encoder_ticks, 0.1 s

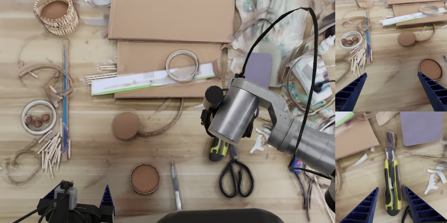R joints -53 -36 56 -91 -47 84 -12, 378 -132 41, 17 -5 -98, -31 -95 0, 56. L joints 50 17 -12 -140 12 29 93, 237 216 104, 79 -13 -60, -15 -99 2, 103. Camera 133 25 1136, 26 -1 -97, -4 -100 0
1448,1638,2683,1010,1511,3008,1907,56,2614,2246,1912,454,2180,2373,3110,103

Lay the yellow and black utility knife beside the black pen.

1449,1641,2685,1012,1512,3007,1906,56,2614,2246,1912,454,2180,2373,3110,103
